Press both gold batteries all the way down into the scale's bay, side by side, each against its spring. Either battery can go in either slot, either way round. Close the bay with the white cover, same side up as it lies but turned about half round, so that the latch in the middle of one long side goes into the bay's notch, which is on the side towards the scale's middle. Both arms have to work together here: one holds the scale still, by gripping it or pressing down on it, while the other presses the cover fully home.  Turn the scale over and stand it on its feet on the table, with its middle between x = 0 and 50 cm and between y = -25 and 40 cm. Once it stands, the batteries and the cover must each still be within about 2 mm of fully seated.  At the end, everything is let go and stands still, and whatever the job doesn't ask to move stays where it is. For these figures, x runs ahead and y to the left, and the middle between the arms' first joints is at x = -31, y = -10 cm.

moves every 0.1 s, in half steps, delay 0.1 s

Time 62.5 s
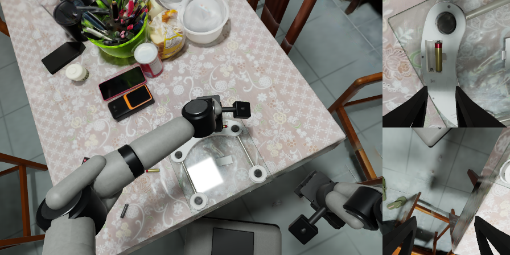C571 R560674256500600499430501571066e603562208 L499689311511599502503502400030e444606248

L499498494
L500498496
hold
hold
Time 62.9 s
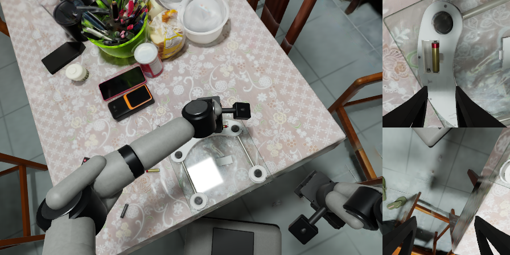C571 R560674256500600499430501571066e603562208 L499690311511599501503500400030e444606247

hold
L479506490501500506500e489496493
L424518463502500520500e464484479
L360526427503500534500e434468458
L314524401504498544500e416454440
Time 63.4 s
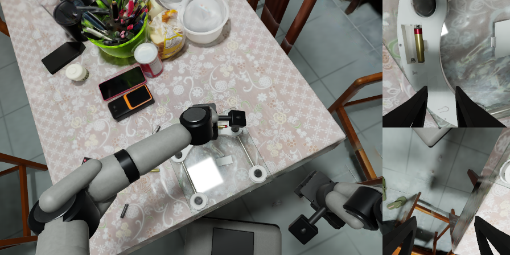C571 R560674256500600499430501571066e603562208 L491693303503600499502499400030e440604245

L306512386502498544500e417446432
L341496395501498534500e434448436
L401488433504498520500e457462454
L458488482505498510500e482482480
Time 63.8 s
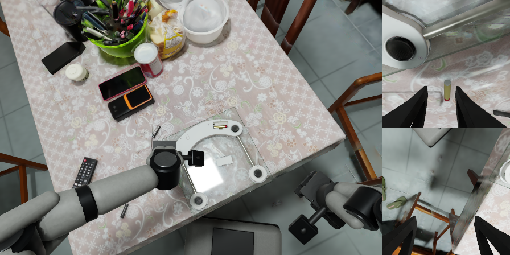C571 R560674256500600499430501571066e603562208 L458697280477597496504497400030e426596234

L495492509506500501500
L503492514
L505494510
L503496510
